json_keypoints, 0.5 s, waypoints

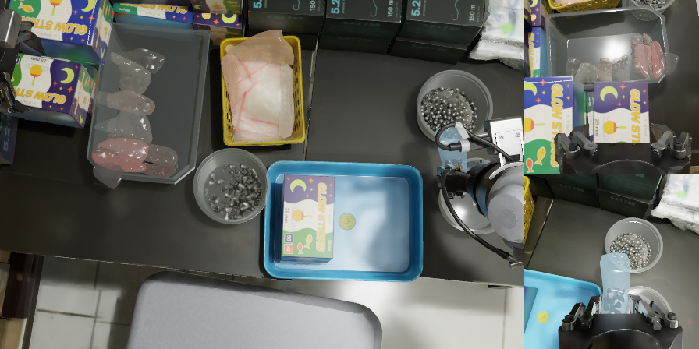R 422 -244 142, 31 11 -94, 34 -94 0, 38. L 438 382 172, 0 -20 -98, -100 0 0, 87. Camera 157 -4 1268, 18 3 -98, 17 -98 0
{"right": {"points": [385.3, -258.0, 255.6, 412.4, -217.4, 142.3, 432.0, -271.6, 142.2]}, "left": {"points": [437.9, 406.2, 289.3, 384.5, 382.2, 171.7, 491.5, 381.8, 171.8]}}

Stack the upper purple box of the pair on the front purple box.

{"right": {"points": [385.2, -258.2, 255.6, 418.8, -235.1, 142.3, 425.6, -254.0, 142.2]}, "left": {"points": [436.9, 407.6, 281.3, 384.9, 383.3, 163.9, 488.4, 383.2, 163.7]}}
